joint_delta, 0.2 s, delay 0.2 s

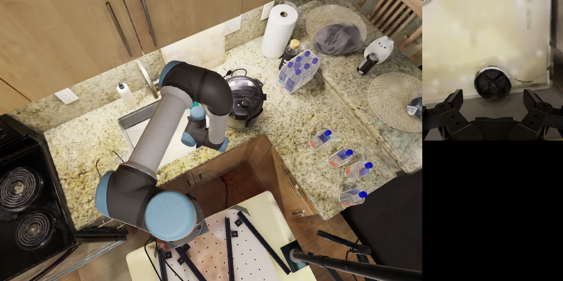R joints -223 5 90 -181 -92 -40, 430 -234 107, -7 2 -100, -6 -100 -1, 85. Camera -81 -73 1458, 33 -15 -93, -41 -91 0

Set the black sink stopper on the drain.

R506558435517487532500
